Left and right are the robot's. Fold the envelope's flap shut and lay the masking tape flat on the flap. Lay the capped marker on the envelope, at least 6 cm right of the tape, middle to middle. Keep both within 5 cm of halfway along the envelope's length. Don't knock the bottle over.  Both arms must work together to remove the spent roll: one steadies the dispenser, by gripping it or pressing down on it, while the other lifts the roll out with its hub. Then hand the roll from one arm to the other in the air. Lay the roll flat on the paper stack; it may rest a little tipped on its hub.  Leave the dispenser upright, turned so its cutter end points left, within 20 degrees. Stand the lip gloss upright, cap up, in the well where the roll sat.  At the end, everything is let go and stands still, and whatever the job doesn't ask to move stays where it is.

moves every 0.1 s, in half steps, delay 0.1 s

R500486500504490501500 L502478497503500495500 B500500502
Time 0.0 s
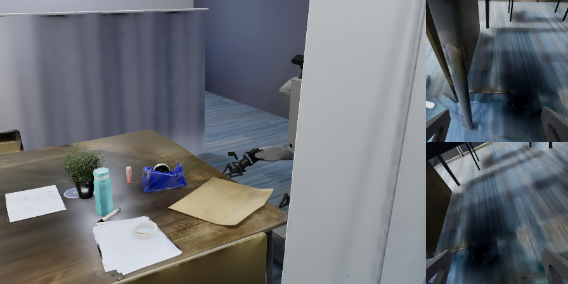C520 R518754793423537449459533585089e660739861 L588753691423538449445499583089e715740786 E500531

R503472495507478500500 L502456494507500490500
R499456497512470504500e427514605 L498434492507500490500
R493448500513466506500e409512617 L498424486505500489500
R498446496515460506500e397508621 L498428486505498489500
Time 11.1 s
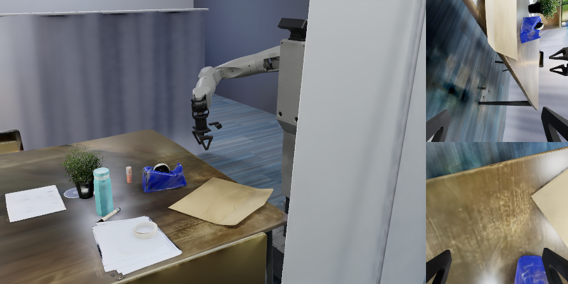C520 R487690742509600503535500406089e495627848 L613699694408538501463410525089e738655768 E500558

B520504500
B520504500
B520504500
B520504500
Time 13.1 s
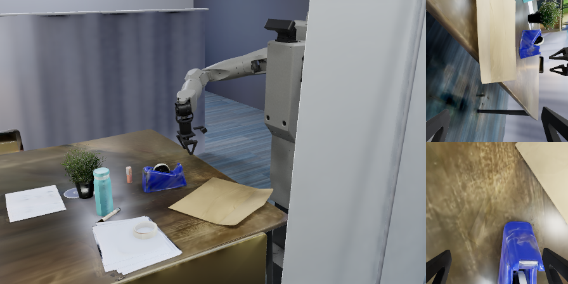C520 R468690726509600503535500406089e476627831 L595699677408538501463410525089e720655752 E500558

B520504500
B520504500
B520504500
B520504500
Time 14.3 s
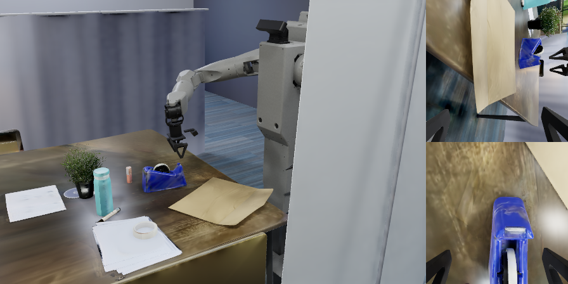C520 R457690715509600503535500406089e465627821 L584699667408538501463410525089e709655742 E500558

B520504500
B520504500
B520503500
B520503500
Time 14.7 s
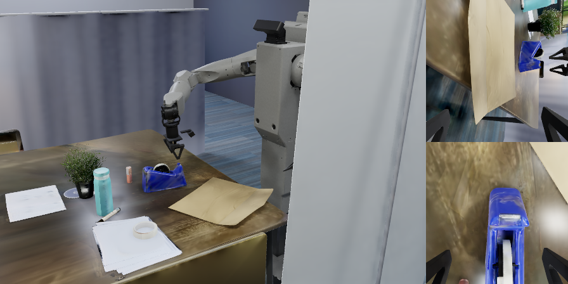C520 R454690712509600503535500406089e462627817 L580699663408538501463410525089e705655738 E500558

B520503500
B520504500
B520504500
B520504500
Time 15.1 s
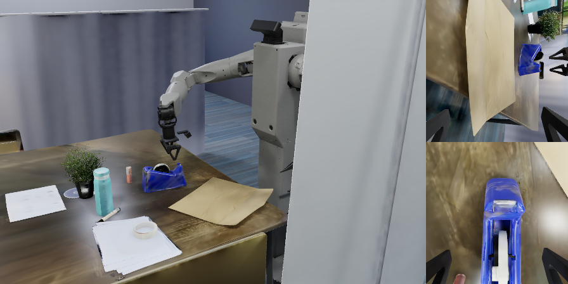C520 R450690709509600503535500406089e458627814 L577699660408538501463410525089e701655735 E500558

B520504500
B520504500
B520504500
B520504500
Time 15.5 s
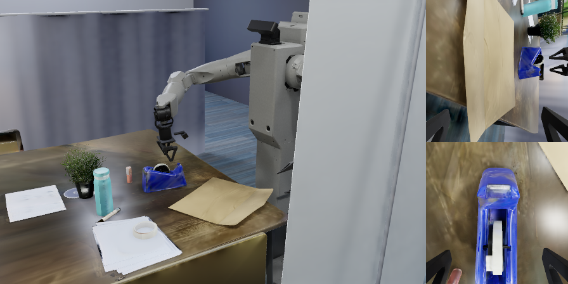C520 R446690705509600503535500406089e454627811 L573699657408538501463410525089e698655732 E500558

B520504500
B520504500
B520504500
B520504500
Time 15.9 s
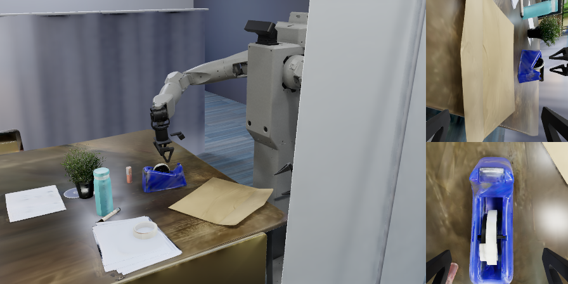C520 R443690702509600503535500406089e451627807 L569699653408538501463410525089e694655728 E500558

B520504500
B520504500
B515503500
B510502500
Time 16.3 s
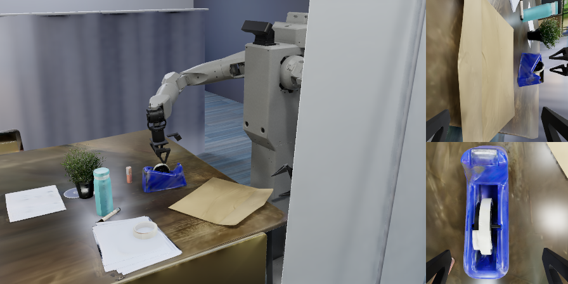C520 R439690699509600503535500406089e447627804 L566699650408538501463410525089e691655725 E500558

B505502500
hold
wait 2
R496518509 L482516502499502494500
R491538520497502500500 L463534501500504490500
